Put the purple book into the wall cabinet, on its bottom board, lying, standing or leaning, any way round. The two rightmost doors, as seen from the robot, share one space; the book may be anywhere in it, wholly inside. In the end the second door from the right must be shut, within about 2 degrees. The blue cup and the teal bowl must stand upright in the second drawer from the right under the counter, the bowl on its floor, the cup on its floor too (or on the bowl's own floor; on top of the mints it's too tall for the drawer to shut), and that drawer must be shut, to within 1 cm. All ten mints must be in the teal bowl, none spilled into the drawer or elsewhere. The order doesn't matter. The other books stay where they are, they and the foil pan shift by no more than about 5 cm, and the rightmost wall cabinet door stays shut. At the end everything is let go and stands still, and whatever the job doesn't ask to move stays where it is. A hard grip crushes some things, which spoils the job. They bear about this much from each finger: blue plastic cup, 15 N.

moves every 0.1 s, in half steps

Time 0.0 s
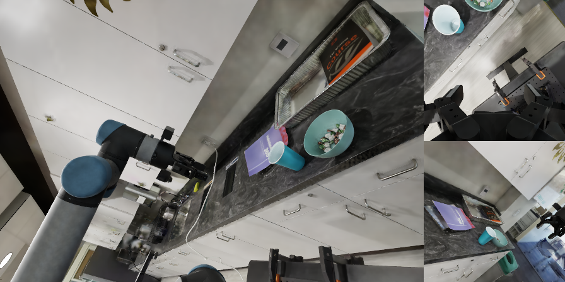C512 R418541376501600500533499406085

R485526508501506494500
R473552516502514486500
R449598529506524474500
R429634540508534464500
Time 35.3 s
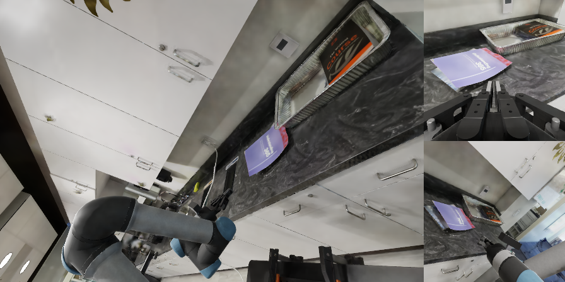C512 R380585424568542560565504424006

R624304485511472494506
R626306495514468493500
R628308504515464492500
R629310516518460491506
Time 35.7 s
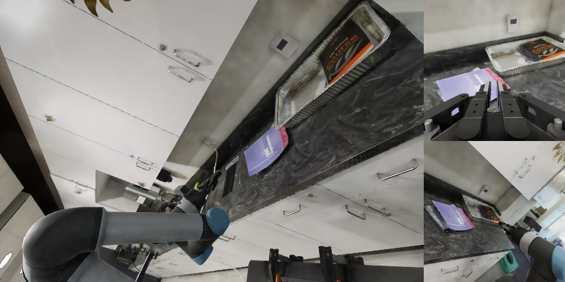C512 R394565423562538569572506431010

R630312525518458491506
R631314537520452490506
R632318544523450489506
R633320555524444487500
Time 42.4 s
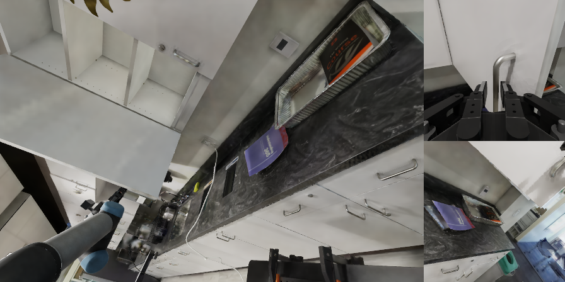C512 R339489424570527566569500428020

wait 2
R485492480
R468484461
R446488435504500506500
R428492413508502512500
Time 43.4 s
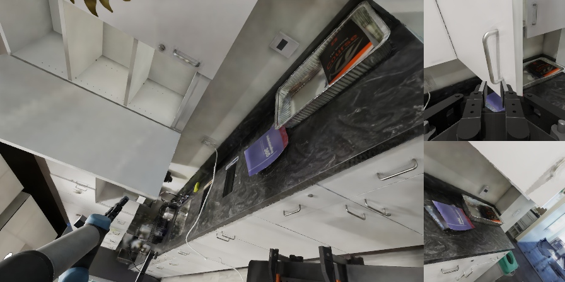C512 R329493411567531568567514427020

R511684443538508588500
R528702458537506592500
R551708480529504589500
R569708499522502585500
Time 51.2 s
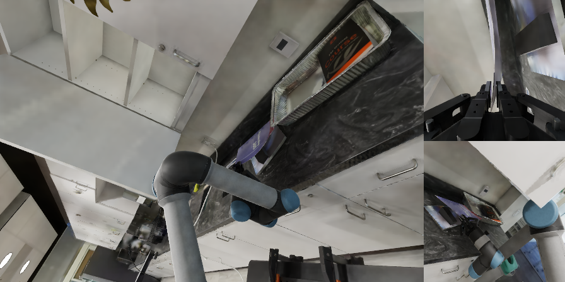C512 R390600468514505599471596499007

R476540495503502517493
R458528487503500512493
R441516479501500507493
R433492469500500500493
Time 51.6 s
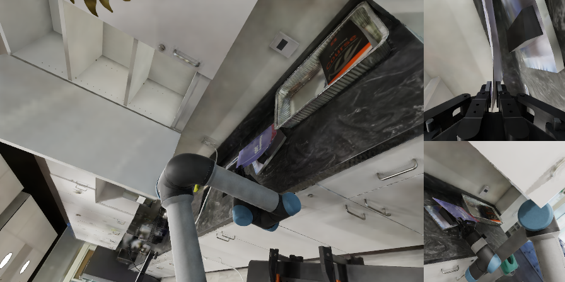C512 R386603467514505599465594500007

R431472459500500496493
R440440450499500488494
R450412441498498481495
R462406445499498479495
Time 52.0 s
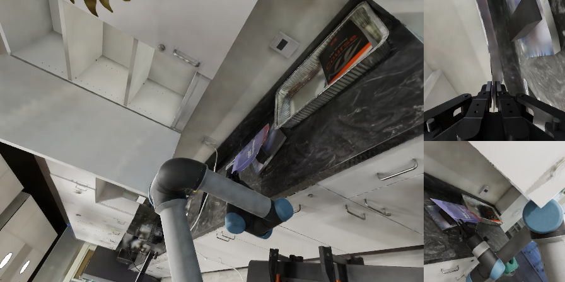C512 R379598462514505599469595500005

R471406449499498479495
R479430464499500484495
R487454476500500491495
R492474485
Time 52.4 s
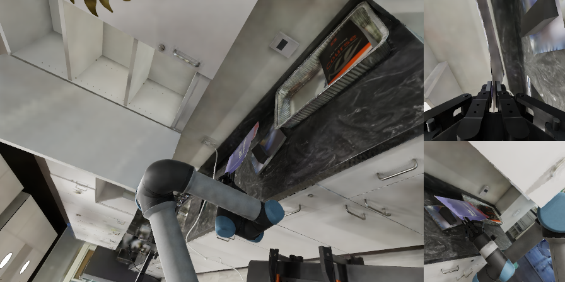C512 R376589457514505599475597499005

R494488493
R497494496
R499496497
hold
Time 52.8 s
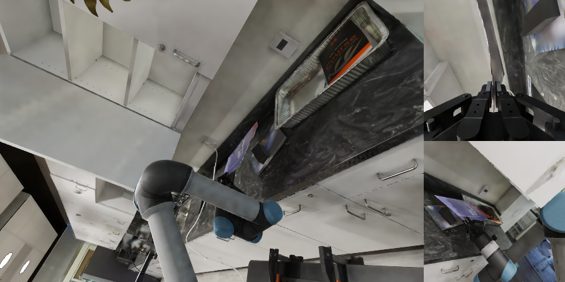C512 R376588457514504599476597499005

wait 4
R501472489
R504442478
R507392461497502501495
R509352447
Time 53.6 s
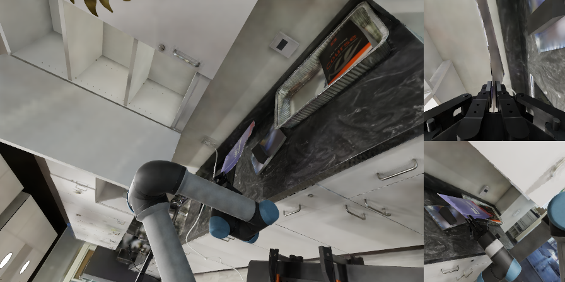C512 R376581454514505599476597499005

R512320442499504502495
R511300439499506502495
R512288446502508501495
R512282450502512501495
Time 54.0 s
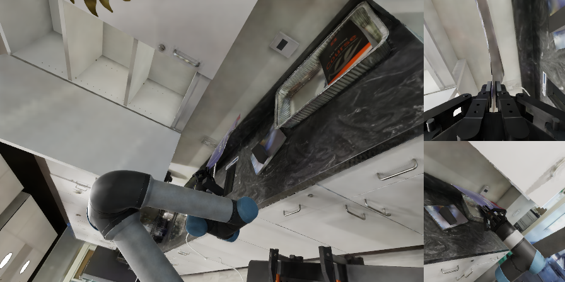C512 R377558448516505599476597499005

R511278461504514500495
R512276470505516498495
R508274482507518499495
R508272493510520498495
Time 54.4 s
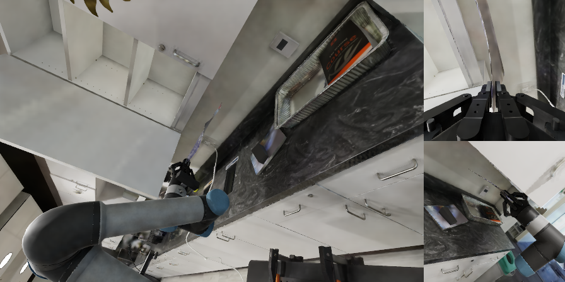C512 R378534444521503598476597502005

R506270505511522496495
R507270514513524495495
R514282537511522494495
R521294558511522494495
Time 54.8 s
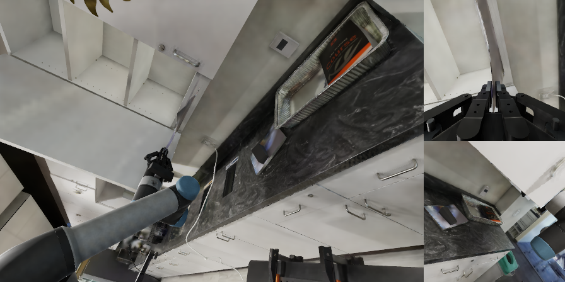C512 R380504446531497595479597510005

R538336595508518497495
R553372624505514498495
R566418648500510500495
R574456664496506503495
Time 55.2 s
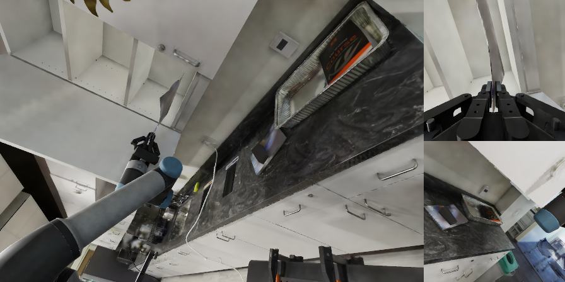C512 R385487459537494593481597514005

R580482674495504502495
R585498678494502504495
R586506681492502503495
R587510682492502503495
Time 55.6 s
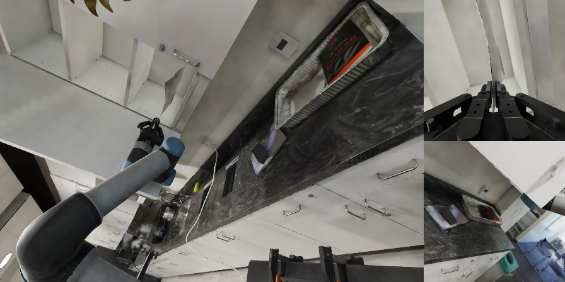C512 R394485480538497592480597512005

R588512680492500503495
R587512677494500504495
R580514661490500507495
R570516643488500508495
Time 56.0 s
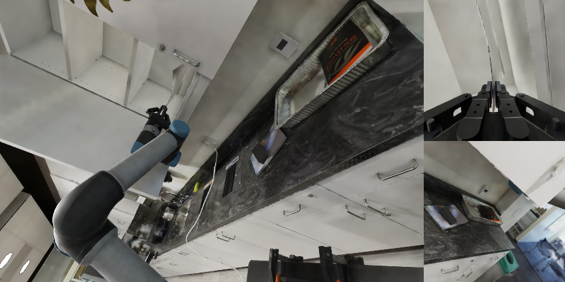C512 R404486501538500592479597509005

R559520620482500509495
R550520601481500509495
R535518571485500508514
R525516547489502506511
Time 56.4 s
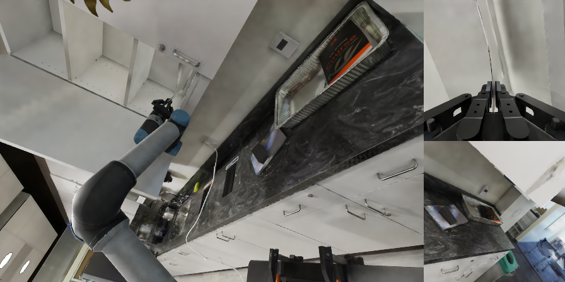C512 R410487513538508592476597502005

R514522526474502512517
R509530513458502518517
R506538507443500524521
R504540502431500530512
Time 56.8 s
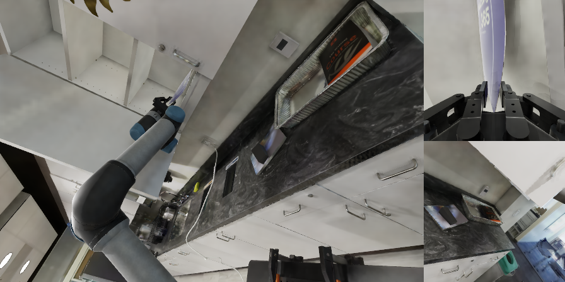C512 R411491515537524590470594488020

R498532495437500526511
R492526488448502522508
R480516477465502514500
R467508467480502510500
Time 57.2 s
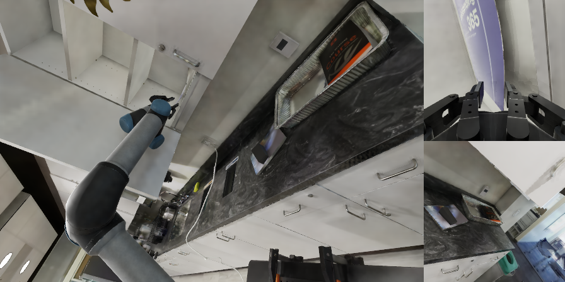C512 R410494514534547582461586467030

R455502459489500506500
R449500454
R452496432
R457494412
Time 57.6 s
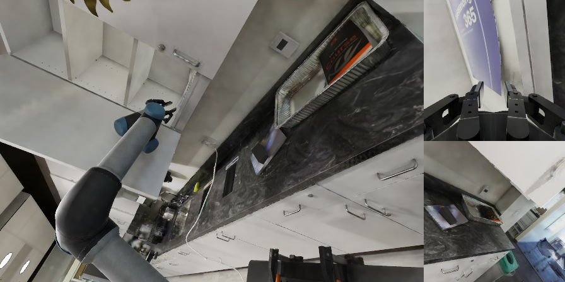C512 R404494508533550580460584464030

R466494407
R472494408
R481498432
R488500455
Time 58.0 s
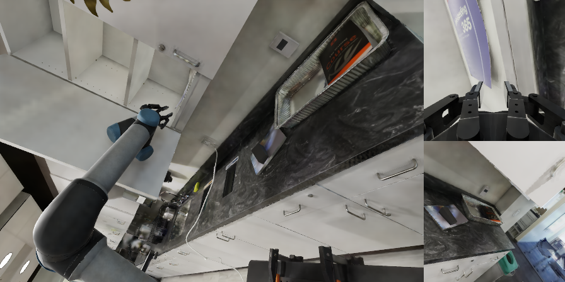C512 R401493498533550580460584464030

R494502475
R497504488
R498504495
R498504499
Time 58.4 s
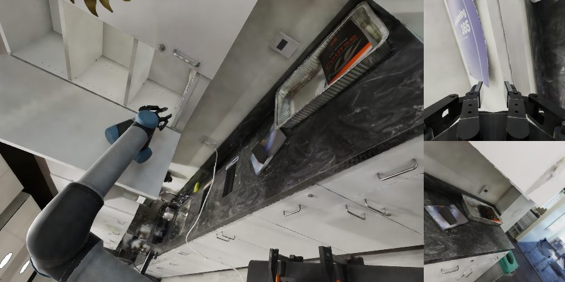C512 R400493495533550580460584464030

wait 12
R489502471503500499500
R477502441504500497500
R457504394506498496500
R439504352509498495500
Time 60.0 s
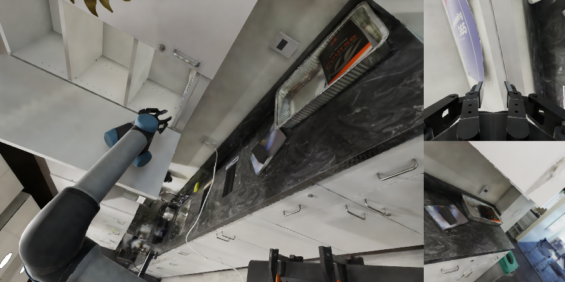C512 R399494492533550580460584464030

R426504322511496494500
R417504303514496493500
R414506292514496493494
R413506290515496492494
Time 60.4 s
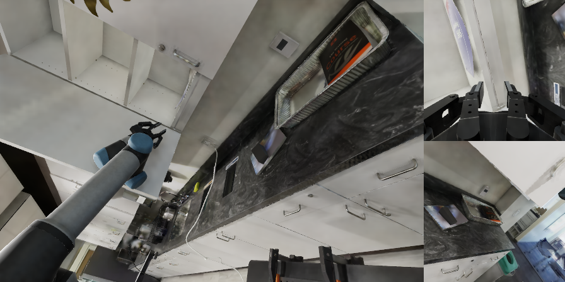C512 R390494471533545583462587468030

R412508287515496492494
R412508287515494492490
R412510285512494492500
R412510285512494492500
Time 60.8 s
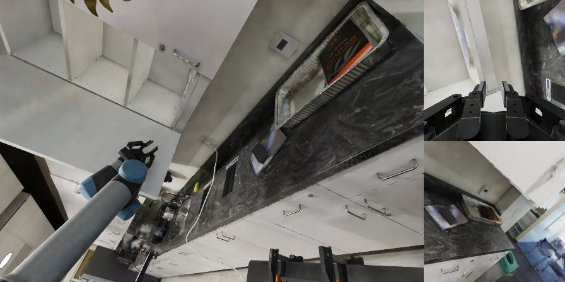C512 R378495443532539586466590472023

R409512288512496492495
R406514289513496491500
R398520298514498489500
R390526305513498486500
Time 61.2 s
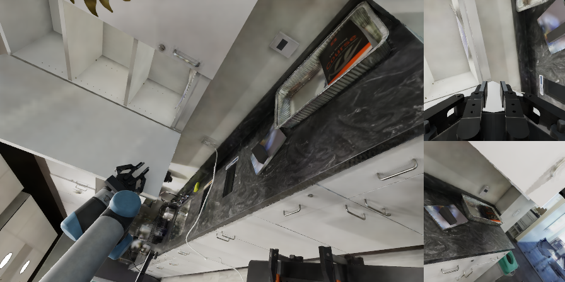C512 R366496418532533589470592476019

R379534333512500484492
R372542357510502483492
R357554400508504477487
R342566436508506473487
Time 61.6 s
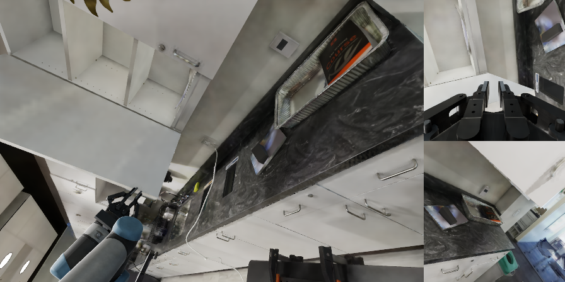C512 R350501401535527590477595480013

R345570477506508472490
R353572509505510471495
R392560542504510478500
R430550571502508481500
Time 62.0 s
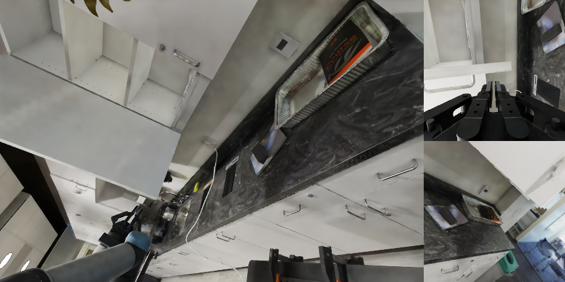C512 R333509401541521589488598482005

R479534592501506487494
R519520606501504494495
R550510587502502496494
R569504565
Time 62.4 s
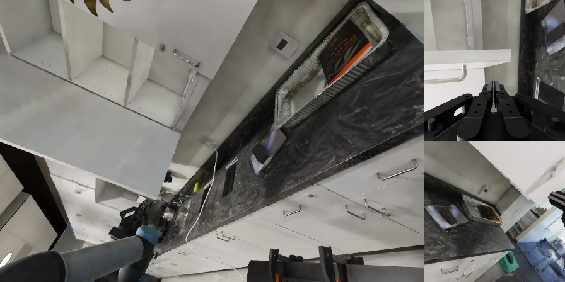C512 R333513412543519588491598483002

R572500536
R570500515
R585500498
R599500486
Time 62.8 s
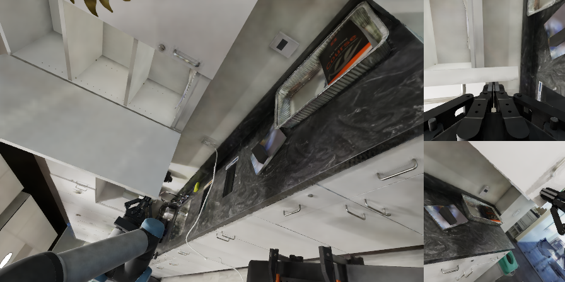C512 R342513416543519588492598483001

R632500482
R659498481
R679498486
R690498489
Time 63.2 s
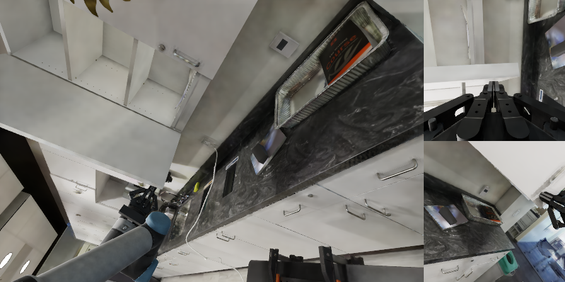C512 R359513415543519588491598483001

R693500497
R693500506
R695500518
R694500529
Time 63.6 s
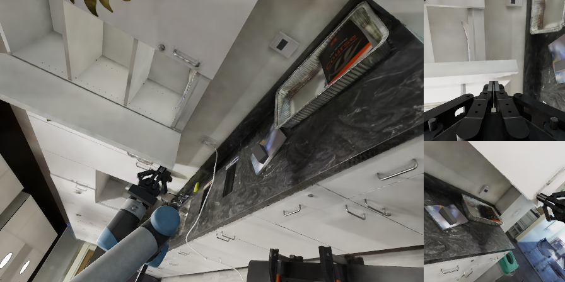C512 R383513416543519588491598483001

R694500542
R694500553
R691500564
R687500576
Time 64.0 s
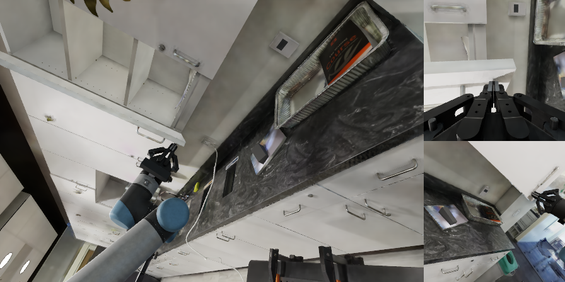C512 R405513423543519588491598483001

R681498589
R677498598
R671498611
R664500621
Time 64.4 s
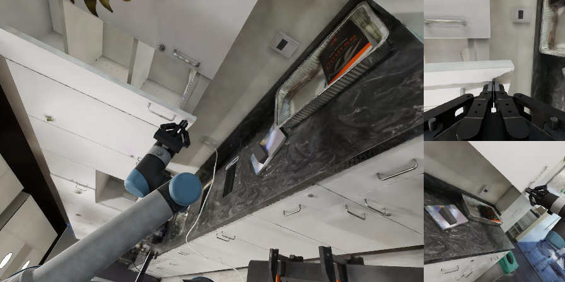C512 R426513434543519588491598483001

R655500632
R647500639
R634500644
R622500645
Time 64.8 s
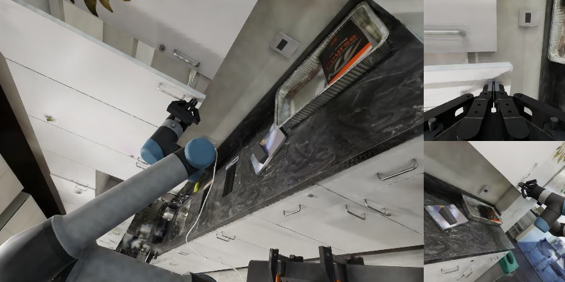C512 R442513449543519588491598483001

R602500631
R584500618
R561502592
R545502569
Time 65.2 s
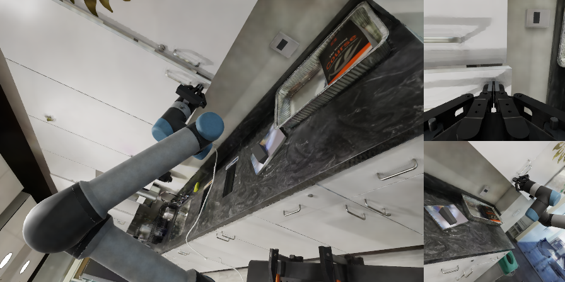C512 R455513466543519588492598483001

R527502546
R515500525
R493500486500500500514
R477500450500500500509
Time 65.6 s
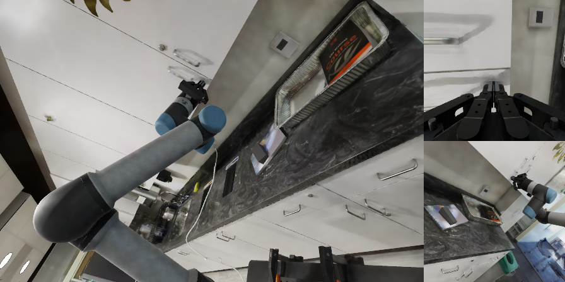C512 R457513469543519588492598483001

R460500415500500500522
R450498389500500500522
R450496389500500500523
R453496397500500500517
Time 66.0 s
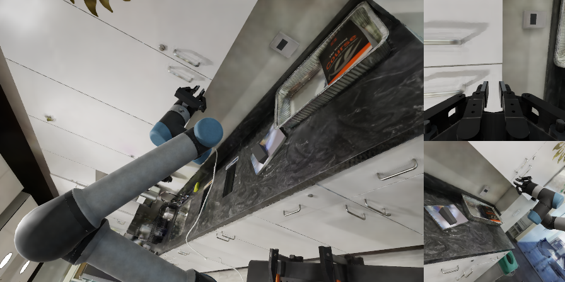C512 R452513458543519588491598483020

R465496424500500500514
R477498450500500500507
R487498472
R494498484
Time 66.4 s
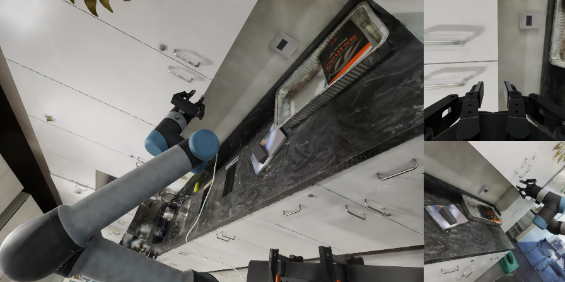C512 R449513451543520588491598483030

R498498490
R499498493
R499498497
hold
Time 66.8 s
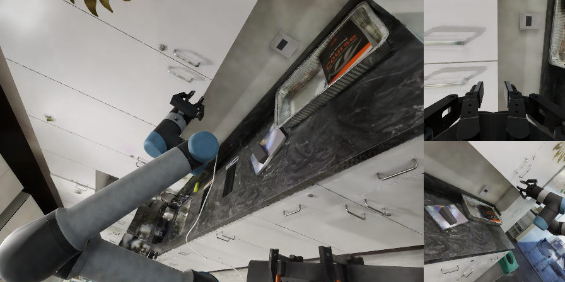C512 R448513450543519588491598483030

hold
hold
hold
hold
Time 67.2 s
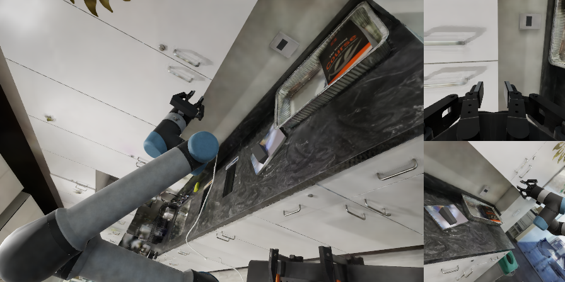C512 R448513450543519588491598483030

hold
hold
hold
hold
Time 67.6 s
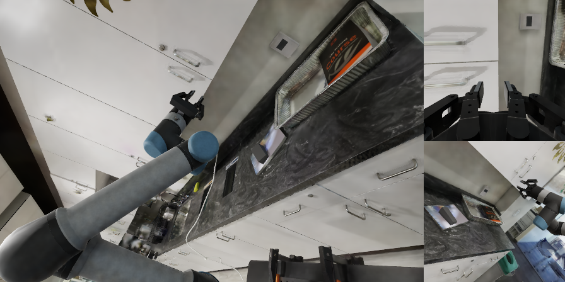C512 R448513450543519588491598483030

hold
hold
hold
hold
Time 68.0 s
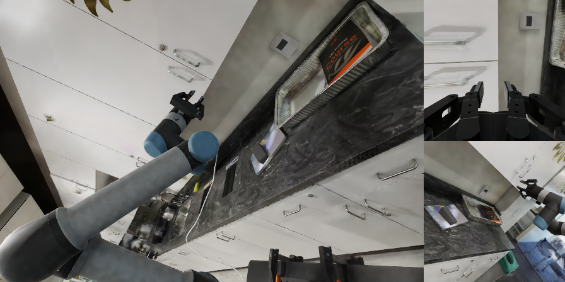C512 R448513450543519588491598483030

done
